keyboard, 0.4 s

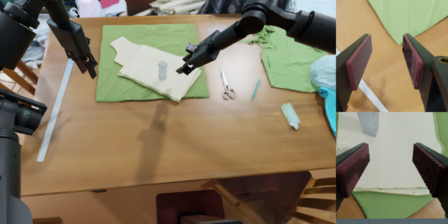R 84 633 525, -37 87 34, 45 -15 88, 52. L -279 613 466, -1 100 1, 87 2 -49, 38. Camera 755, 3 90 44, 100 -4 0

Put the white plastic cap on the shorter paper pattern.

R> d68 f26 s7 k1 q15 l10 L> z2
